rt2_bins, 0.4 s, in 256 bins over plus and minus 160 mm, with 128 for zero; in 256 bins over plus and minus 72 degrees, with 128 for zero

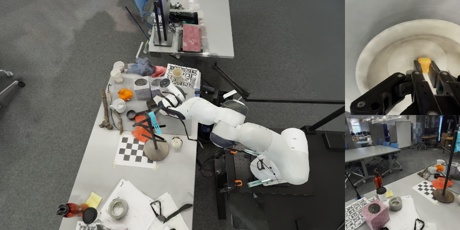R 561 -447 26, -15 -10 -98, 55 -83 0, 16. Camera 538 254 1244, 2 -46 -89, -100 -4 0

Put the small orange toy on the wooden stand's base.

0 128 128 152 128 128 128 255
